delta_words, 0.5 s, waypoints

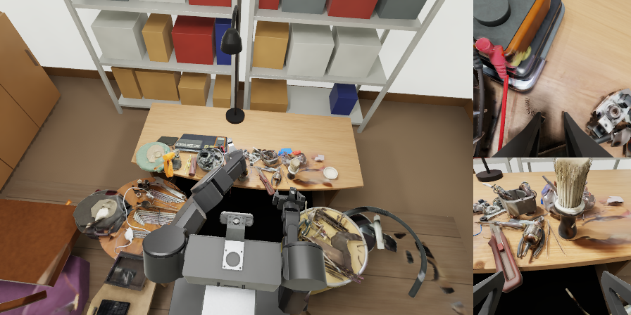R 277 1205 603, 8 39 92, 100 3 -10, 99. L 7 1262 849, -12 81 57, 94 -9 32, 24. Camera 1283, 2 83 56, 100 -2 0

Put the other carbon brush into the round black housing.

L right 2 down 3 near 3 tipnear 9 cw 13 open 1
